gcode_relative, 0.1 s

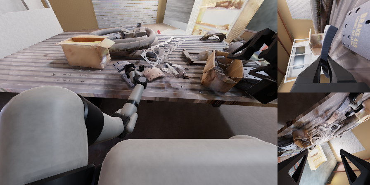R 325 -256 394, 79 4 -62, 30 85 44, 89. L 717 156 144, 87 46 -19, -17 -9 -98, 16. Base. Camera 65 61 536, 70 0 -72, 0 -100 0

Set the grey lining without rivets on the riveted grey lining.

T2 G91 G1 X0.0 Y0.0 Z0.0 A0.0 B0.0 C0.0 S0.0
M100 (base) -0.5 -4.8 0.2
